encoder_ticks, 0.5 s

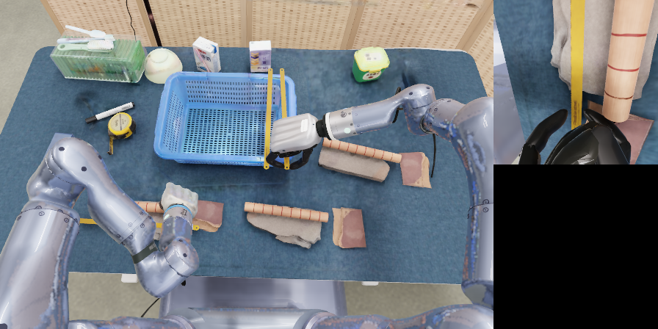R joints 74 -80 -5 -47 -143 65 54, 384 -81 103, -57 5 -82, 8 100 0, 11, tips -26 100 105, -48 111 131, -46 76 90, -56 72 72, -63 75 50. L joints -75 -103 -14 -118 -22 100 66, 267 179 24, -34 -7 -94, 94 -6 -33, 18, tips 20 97 108, 46 114 133, 39 78 83, 46 78 64, 56 80 46. Camera 18 2 826, 46 1 -89, 0 -100 -2
2891,1138,1991,1509,418,2783,2658,11,-26,100,105,-48,111,131,-46,76,90,-56,72,72,-63,75,50,1191,879,1888,707,1799,3182,2801,18,20,97,108,46,114,133,39,78,83,46,78,64,56,80,46

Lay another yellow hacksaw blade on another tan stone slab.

2863,1256,2013,1336,472,2699,2633,0,-26,100,105,-48,111,131,-46,76,90,-56,72,72,-63,75,50,1169,950,1809,612,1738,3234,2813,24,20,97,108,46,113,133,39,78,83,46,78,64,56,80,46
